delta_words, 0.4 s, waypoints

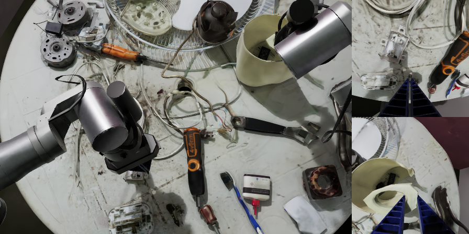R 290 755 417, 23 82 52, 97 -18 -15, 24. L -72 895 154, 22 96 -14, 90 -15 41, 6. Camera 979, 0 95 30, 100 0 0

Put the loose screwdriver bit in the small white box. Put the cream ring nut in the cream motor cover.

R left 24 down 17 away 34 tipaway 1 ccw 4 tipright 2 close 24 L left 18 down 17 away 13 tipaway 1 cw 9 tipleft 1 close 6
